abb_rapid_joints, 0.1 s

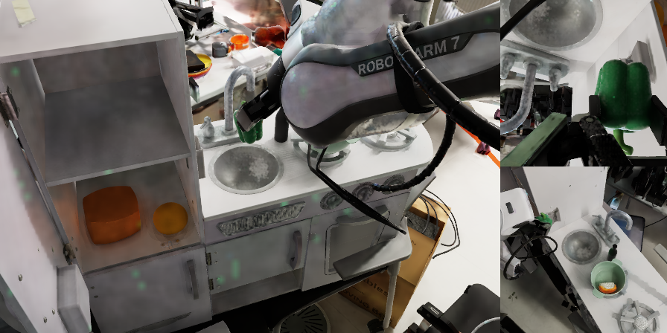R joints 24 7 -19 -123 18 163 -21, 689 51 306, 59 11 -80, -18 98 1, 41. Camera 213 417 737, 59 -45 -67, -60 -80 0
MoveAbsJ [23.8,6.6,-19.2,-122.5,18.2,163.4,-20.8], vmax, fine, tool0;
g_MoveTo 41.4;

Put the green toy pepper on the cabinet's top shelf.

MoveAbsJ [28.6,5.6,-21.2,-122.6,5.4,163.5,-4.7], vmax, fine, tool0;
g_MoveTo 1.8;
